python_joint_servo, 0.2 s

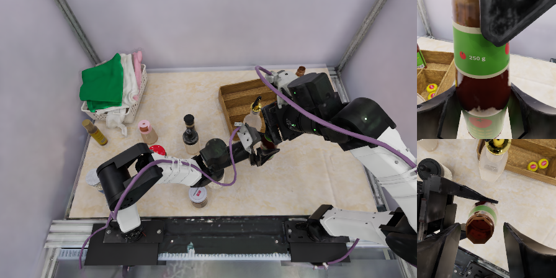R joints 40 69 89 -67 8 6, 230 -144 308, 59 33 -74, 50 -87 1, 52. L joints -60 105 47 66 10 -1, 235 -153 211, 34 -93 15, -94 -34 1, 52. Camera -110 22 860, 49 3 -87, 0 -100 -4
right.servo_j([0.693, 1.205, 1.550, -1.166, 0.141, 0.110])
right.gripper.move(0.052)
left.servo_j([-1.053, 1.824, 0.828, 1.147, 0.174, -0.020])
left.gripper.move(0.052)

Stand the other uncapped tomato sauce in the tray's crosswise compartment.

right.servo_j([0.681, 1.201, 1.523, -1.122, 0.121, 0.094])
right.gripper.move(0.051)
left.gripper.move(0.037)
